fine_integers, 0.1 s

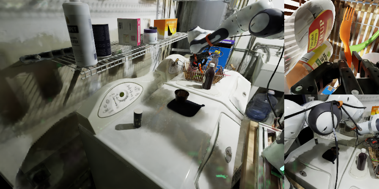R 536 -518 95, -28 -36 -89, 85 33 -40, 15. Camera 287 661 505, 49 -69 -53, -80 -59 3
53577,-51752,9548,-16444,-25286,7242,1485

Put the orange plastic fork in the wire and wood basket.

53645,-52712,8324,-16129,-25692,7241,0
